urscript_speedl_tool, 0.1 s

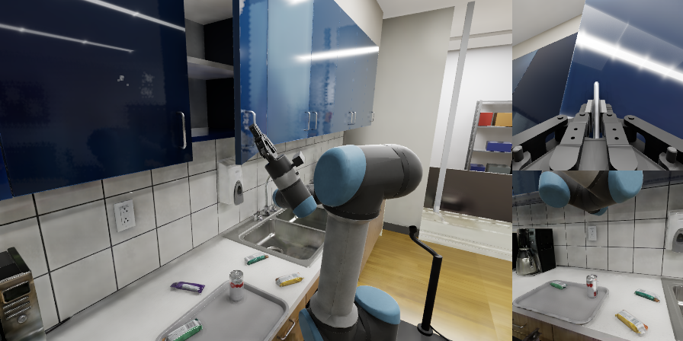R -3 57 786, -55 -83 12, 21 0 98, 8. Camera 727, 0 23 97, 100 0 0

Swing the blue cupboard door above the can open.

speedl(in_tool([0.050, 0.005, -0.034, 0.08, -0.01, 0.12]), a=5)
rq_move(255)
